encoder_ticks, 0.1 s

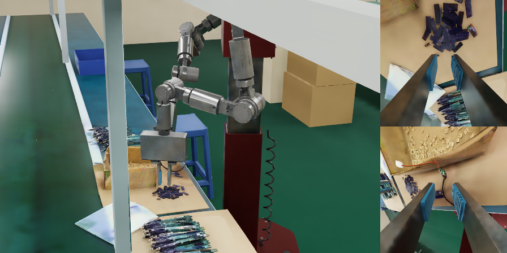R joints 147 -104 -30 60 59 -30 -80, 270 91 72, 10 48 -87, -3 -87 -48, 27. L joints -80 -87 115 -108 1 98 72, 255 340 71, 1 -1 -100, -99 12 -1, 22. Torso joints 272. Base. Camera 131 1939 845, 2 -94 -34, -100 -3 0
3723,866,1707,2734,2714,1709,1135,27,1132,1062,3357,815,2058,3162,2864,22,272,0,0,2048

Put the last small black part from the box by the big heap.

3715,888,1733,2772,2674,1682,1144,28,1132,1063,3357,815,2058,3162,2864,22,272,0,0,2048
